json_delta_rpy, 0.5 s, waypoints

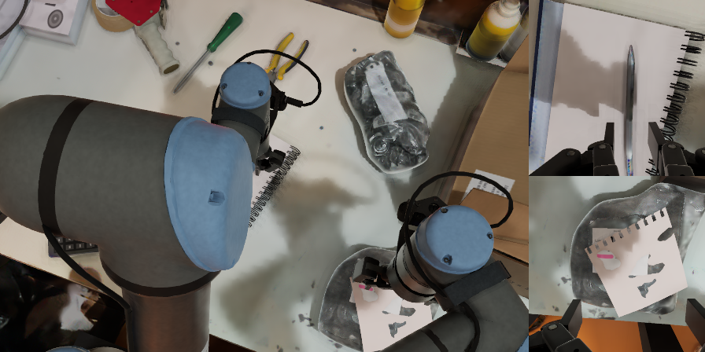R 305 -120 210, 0 0 -100, 9 -100 0, 88. L 478 195 69, 0 0 -100, 0 -100 0, 31. Camera 70 14 1135, 35 13 -93, 35 -94 0

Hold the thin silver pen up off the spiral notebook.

{"right": {"position": {"x": 0.0, "y": 0.1, "z": -0.1}}, "left": {"position": {"x": 2.0, "y": -1.5, "z": -31.7}, "rotation": {"roll": 0.0, "pitch": -0.1, "yaw": 0.0}, "grip": 0.22}}
